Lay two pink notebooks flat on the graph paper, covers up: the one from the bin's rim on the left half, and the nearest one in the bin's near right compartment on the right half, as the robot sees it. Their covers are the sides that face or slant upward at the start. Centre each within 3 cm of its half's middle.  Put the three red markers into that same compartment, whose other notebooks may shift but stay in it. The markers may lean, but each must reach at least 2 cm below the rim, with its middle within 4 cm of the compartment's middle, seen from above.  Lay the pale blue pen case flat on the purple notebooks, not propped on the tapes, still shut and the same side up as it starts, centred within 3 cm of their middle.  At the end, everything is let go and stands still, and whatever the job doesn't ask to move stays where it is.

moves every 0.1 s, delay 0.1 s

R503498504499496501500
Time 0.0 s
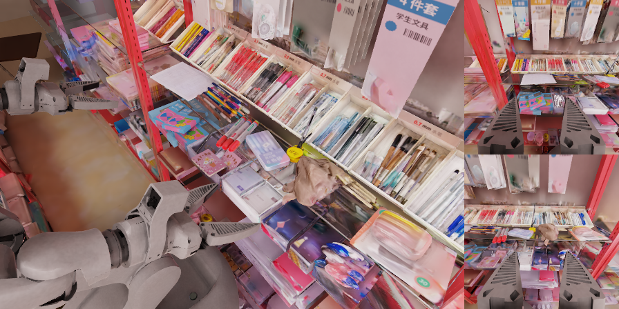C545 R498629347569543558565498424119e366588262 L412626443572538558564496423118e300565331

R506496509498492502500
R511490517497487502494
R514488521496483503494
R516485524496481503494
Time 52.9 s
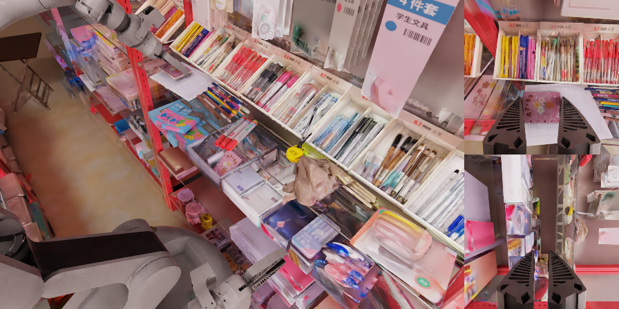C545 R526680342582502557502400502037e402621270 L455639503546579540569497427099e332567456

L501505501
L500506501
L500506501e502497501
L500507501e502497501
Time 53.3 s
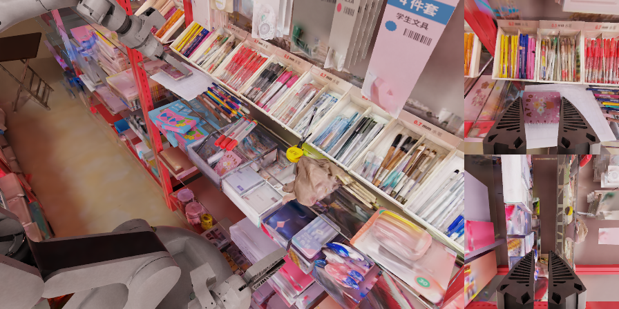C545 R526680342582502557502400502037e402621270 L455641502546579539568497427099e333567456

L500503504
L501501503500499500514
L500501502499499500514
L500499501499499500509
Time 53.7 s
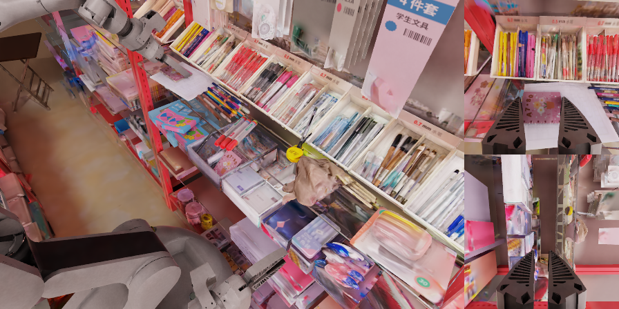C545 R526680342582502557502400502037e402621270 L455642504546579540569497427110e333567456

hold
hold
hold
hold
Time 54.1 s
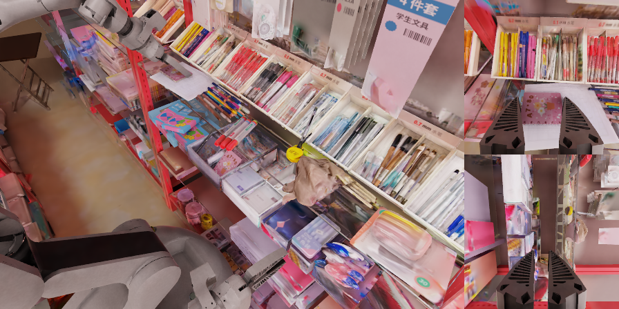C545 R526680342582502557502400502037e402621270 L455641504546579540569496428111e333567456

hold
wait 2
L495490495
L490480491
L485479483502501499500
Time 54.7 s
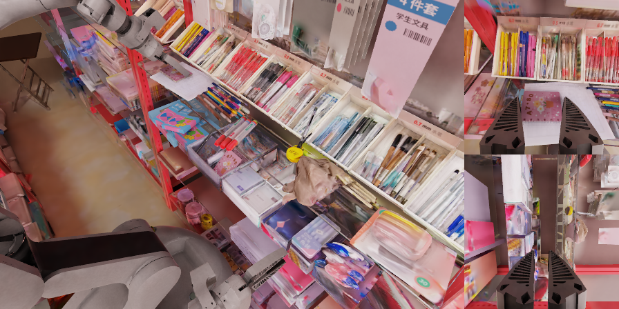C545 R526680342582502557502400502037e402621270 L453638501546580539569496428111e330564455

L481485476
L478496470501502500500
L480505466502504498500e469523479
L481518457503507496500e464550472
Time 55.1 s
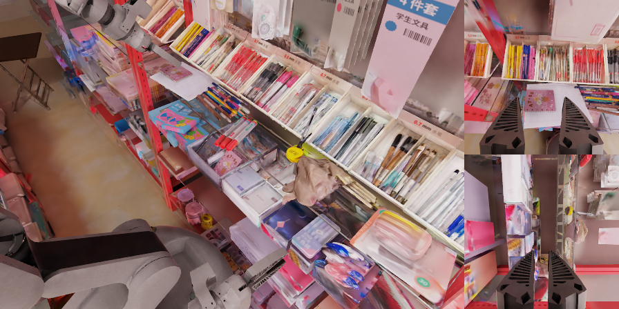C545 R526680342582502557502400502037e402621270 L449627495550575542568496426111e322559450

L484521455502508495500
L487520454503508494500
L490515457504508492500
L491513458503507492500
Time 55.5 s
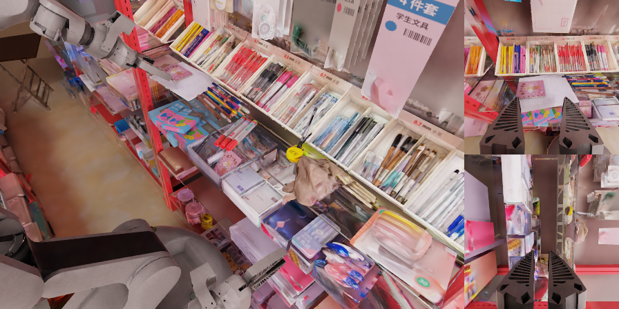C545 R526680342582502557502400502037e402621270 L444631480562567542559497419111e308576437

L496517462503506493496e472518459
L502519463503507493500e477508465
L504520462503507492500
L502513475502504495500
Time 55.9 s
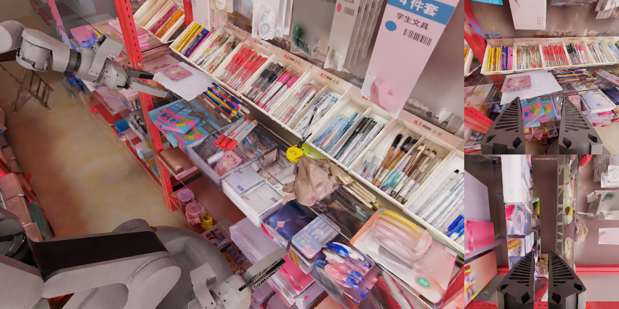C545 R526680342582502557502400502037e402621270 L444637466572557539550496413107e298584422

L505514478501503496495
L512516478503504494495
L513521475502504494500
L508513485501502496500
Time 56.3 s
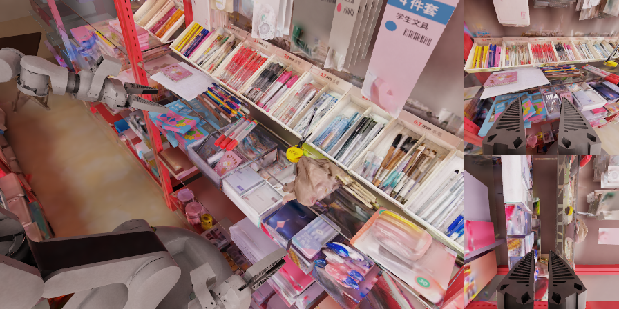C545 R526680342582502557502400502037e402621270 L447644455578551536544496410102e296586417

L510512487502502496495
L515516483503503494495
L518519480503504494494
L513509490503502495500
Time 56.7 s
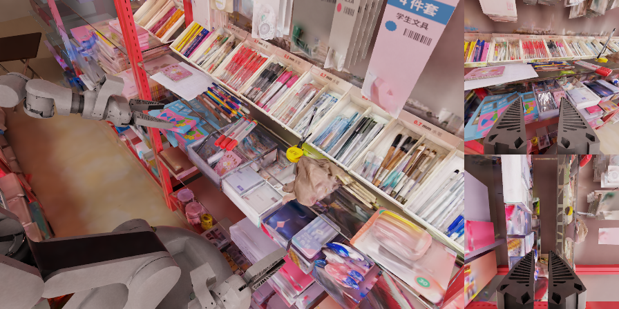C545 R526680342582502557502400502037e402621270 L451653447582546533540495409096e298591416

L516509493503501495493
L522514489503500495495
L526517489503500494500
L519506497503500495500
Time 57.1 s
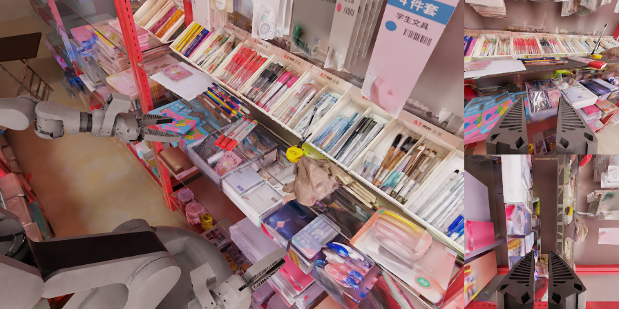C545 R526680342582502557502400502037e402621270 L459661440586540533538495408088e304600414

L521507500503498495500
L527512496503497495500
L531515497503497495500
L522505501502498496500
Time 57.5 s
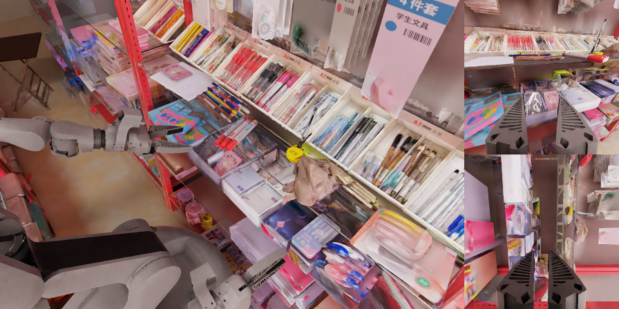C545 R526680342582502557502400502037e402621270 L467668437586535536540496408088e312610411

L523506502502497496495
L528511499503496495495
L533514499503496494500
L524506502502497496500
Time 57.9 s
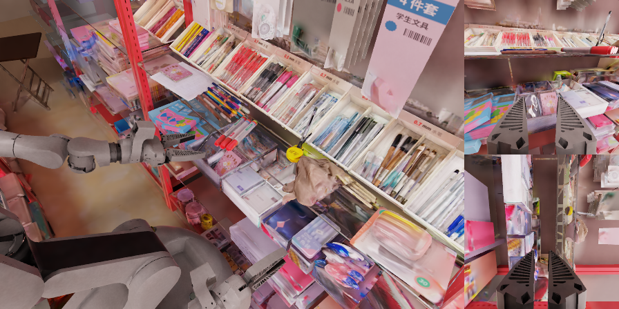C545 R526680342582502557502400502037e402621270 L475674436586531540543496410083e321617408

L523505501501497496500
L523508499502497496500
L523509499502497496500
L520505500502498497500
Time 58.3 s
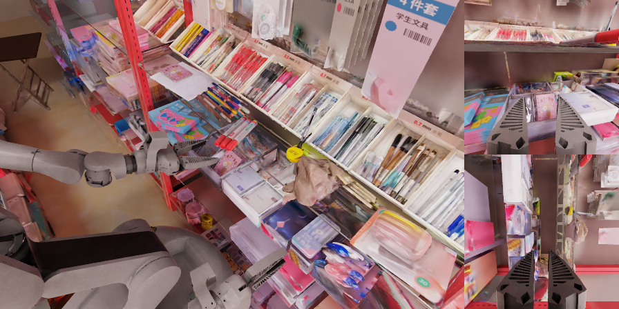C545 R526680342582502557502400502037e402621270 L485679435586526545547496412083e333624404

L516503500501498497500
L509499501
L508499500501499498495
L508500499502500498495
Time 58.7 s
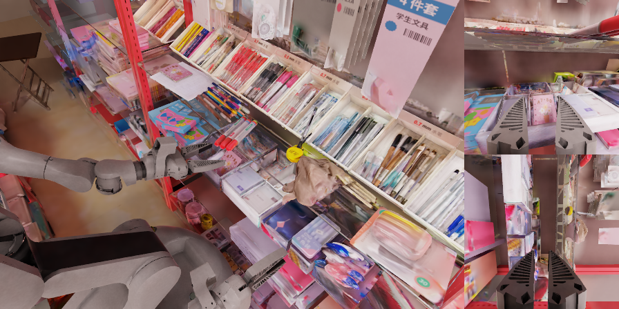C545 R526680342582502557502400502037e402621270 L489681435585524546549495413080e340626402

L508500499
L507499500
L507499499501499499500
L506499499
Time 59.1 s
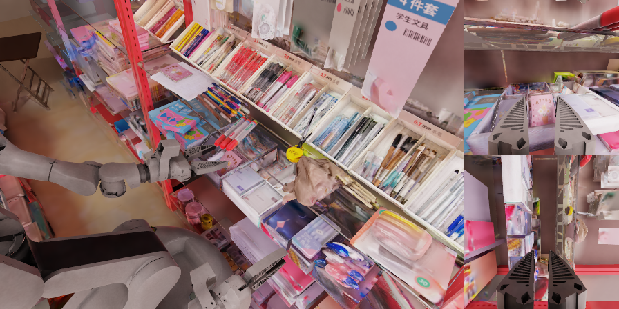C545 R526680342582502557502400502037e402621270 L491683435585523547549496413077e343627402

L506498499
L505498500501500498500
L504498499
L503497499
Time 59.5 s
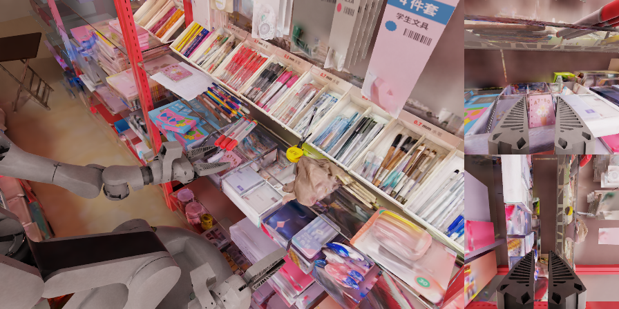C545 R526680342582502557502400502037e402621270 L493684435585522548550495413077e346627401

L502496500
L501497500
L501497500
L501497500
L501497500
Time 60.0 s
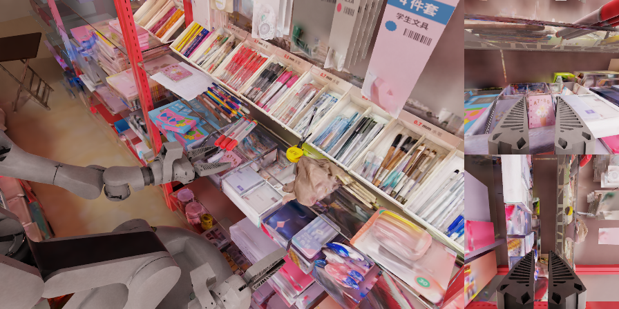C545 R526680342582502557502400502037e402621270 L493683435585521548550496413077e346628401

hold
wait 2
L507500504
L514502509
L518504513
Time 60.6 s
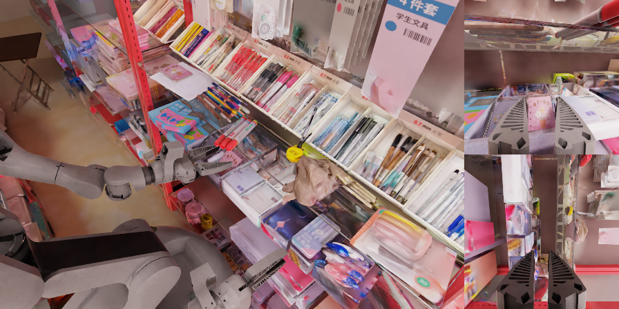C545 R526680342582502557502400502037e402621270 L495683435586521547549496413077e348628402

L519504515
L517505514
L515507512
L511509509
